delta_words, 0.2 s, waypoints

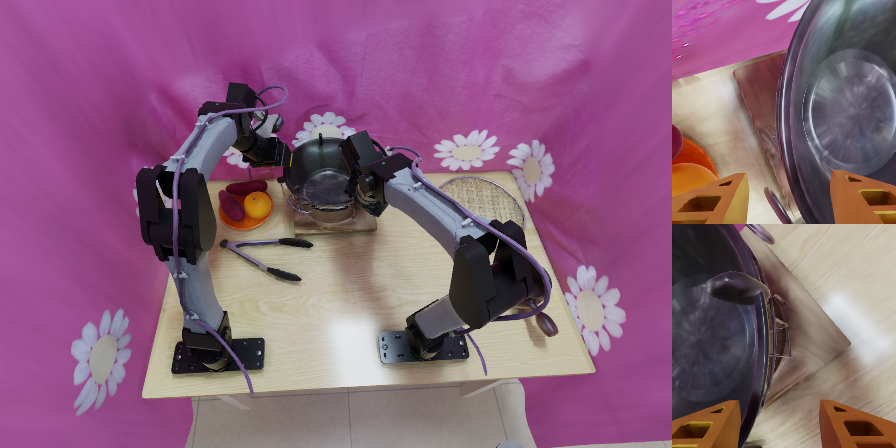R 78 677 521, 1 86 51, 78 31 -54, 35. L -137 675 628, 43 85 31, 90 -35 -26, 35. Camera 848, 1 84 55, 100 -1 0

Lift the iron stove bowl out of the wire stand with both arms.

R right 2 up 15 away 9 tipaway 4 cw 2 tipright 2 L left 2 up 14 away 12 tipaway 4 open 1
